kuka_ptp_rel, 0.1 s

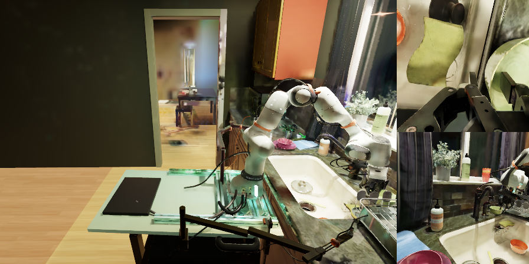R joints 14 23 -30 -121 35 149 34, 601 -155 48, 21 7 -97, 95 22 22, 34. Camera -285 -1168 781, -4 93 -36, 100 5 0

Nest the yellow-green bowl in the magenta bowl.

PTP_REL {A1 -0.22, A2 -0.01, A3 0.20, A4 -0.01, A5 0.28, A6 0.12, A7 -0.44}
GRIP(0.1)
